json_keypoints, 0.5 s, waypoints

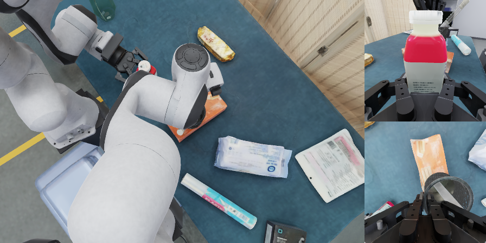R 339 14 159, 0 0 -100, -30 -95 0, 5. L 282 183 105, 36 -87 -33, -92 -39 3, 52. Camera 189 -159 969, 11 15 -98, 80 -59 0
{"right": {"points": [339.2, 13.6, 278.8, 342.6, 26.2, 158.9, 334.9, 2.1, 158.8]}, "left": {"points": [238.6, 288.1, 144.9, 248.3, 169.2, 106.6, 314.8, 197.3, 104.2]}}

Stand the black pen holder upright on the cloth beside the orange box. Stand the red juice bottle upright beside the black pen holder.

{"right": {"points": [270.4, 111.2, 285.7, 266.4, 120.2, 165.7, 276.0, 102.6, 165.8]}, "left": {"points": [237.1, 316.2, 136.4, 285.7, 211.7, 99.2, 312.9, 229.4, 99.2]}}
